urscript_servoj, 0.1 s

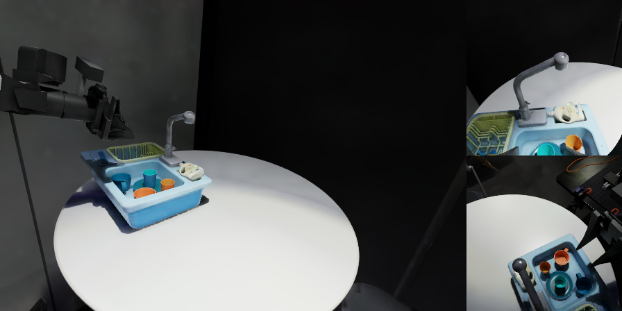R joints 25 111 91 3 36 18, 549 156 239, 95 -20 -23, -23 -96 -14, 55. Camera 193 -361 431, 82 44 -36, 52 -85 13
servoj([0.4331, 1.9305, 1.5960, 0.0559, 0.6207, 0.3095])
rq_move(66)

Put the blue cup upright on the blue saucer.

servoj([0.4323, 1.9341, 1.5995, 0.0465, 0.6187, 0.3099])
rq_move(68)
